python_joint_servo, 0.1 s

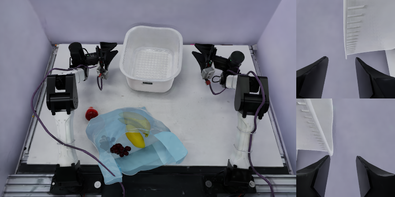R joints -5 136 83 65 -76 -75, 564 -202 186, 33 94 6, 2 -7 100, 46. L joints 3 144 100 43 80 91, 599 178 157, 23 -97 0, -1 0 -100, 44. Camera -168 12 974, 51 1 -86, 0 -100 -1
right.servo_j([-0.092, 2.369, 1.452, 1.142, -1.328, -1.301])
right.gripper.move(0.046)
left.servo_j([0.052, 2.522, 1.747, 0.747, 1.390, 1.585])
left.gripper.move(0.044)

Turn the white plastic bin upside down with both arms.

right.servo_j([-0.095, 2.399, 1.516, 0.924, -1.377, -1.484])
left.servo_j([0.050, 2.526, 1.757, 0.722, 1.392, 1.591])
